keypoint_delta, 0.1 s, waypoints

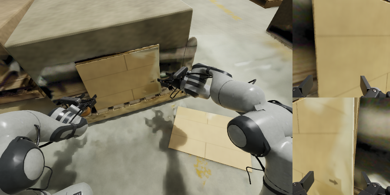R 58 695 779, -74 13 66, 67 8 74, 88. L -421 696 640, 28 14 95, 96 -8 -27, 88. Camera 1012, -6 76 65, 100 7 0

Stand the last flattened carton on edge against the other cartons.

R512504489500500497497498499 L508504490493496504502495500
